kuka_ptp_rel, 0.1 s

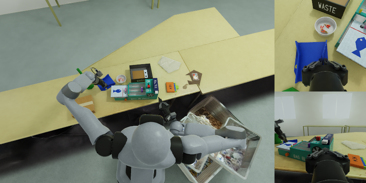R joints -13 22 -74 130 48 20 46, 431 -103 150, 90 39 -17, 40 -92 0, 0. L joints 133 44 -52 -66 -85 8 36, 592 378 21, 27 -32 -91, -76 -65 0, 5. Camera -95 41 1249, 46 3 -89, 6 -100 0

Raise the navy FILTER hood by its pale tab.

R: PTP_REL {A1 0.66, A2 1.39, A3 0.67, A4 -1.06, A5 1.44, A6 -0.67, A7 -0.25}
L: PTP_REL {A1 -1.64, A2 -0.37, A3 0.31, A4 -0.87, A5 0.36, A6 0.86, A7 0.49}
L: GRIP(0.0)
